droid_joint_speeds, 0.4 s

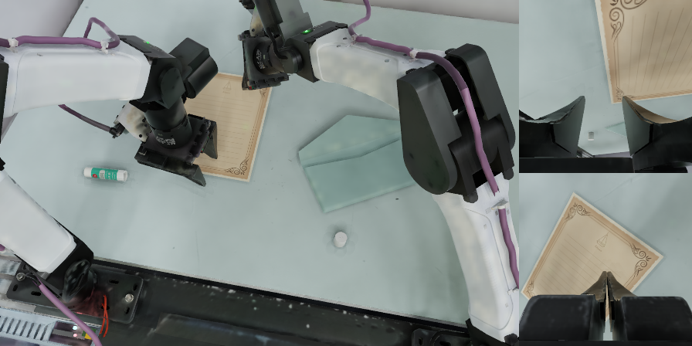R joints 42 137 108 -16 -7 16, 429 122 56, 45 57 -69, 56 -78 -28, 0. L joints -25 90 51 -48 -1 -107, 236 161 45, 6 -2 -100, 99 -14 7, 49. Camera -126 -5 689, 49 9 -87, 18 -98 0

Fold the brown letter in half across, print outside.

[-0.01, 0.00, 0.01, 0.00, -0.02, 0.00, 1.00, -0.13, 0.10, 0.08, 0.04, -0.02, -0.06, 0.41]
